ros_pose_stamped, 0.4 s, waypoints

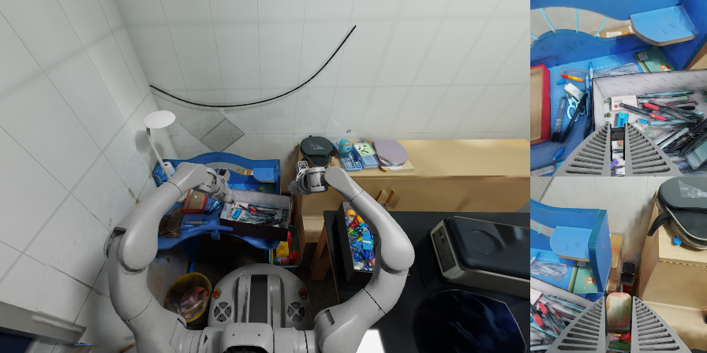R 630 -186 209, 57 10 -81, 15 -99 -2, 35. L 587 132 174, 41 -11 -90, -25 -97 0, 18. Camera -73 -59 1041, 69 2 -73, 0 -100 -2
right_pose: {position: {x: 0.6299, y: -0.1858, z: 0.2092}, orientation: {x: -0.950, y: -0.071, z: -0.304, w: 0.031}}
right_gripper: {position: 0.0347}
left_pose: {position: {x: 0.5865, y: 0.1324, z: 0.1742}, orientation: {x: 0.968, y: -0.124, z: 0.217, w: 0.028}}
left_gripper: {position: 0.0176}

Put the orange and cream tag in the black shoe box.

right_pose: {position: {x: 0.6012, y: -0.1174, z: 0.1906}, orientation: {x: -0.960, y: -0.067, z: -0.272, w: 0.024}}
right_gripper: {position: 0.0297}
left_pose: {position: {x: 0.5857, y: 0.1010, z: 0.1236}, orientation: {x: 0.967, y: -0.126, z: 0.218, w: 0.026}}
left_gripper: {position: 0.0119}
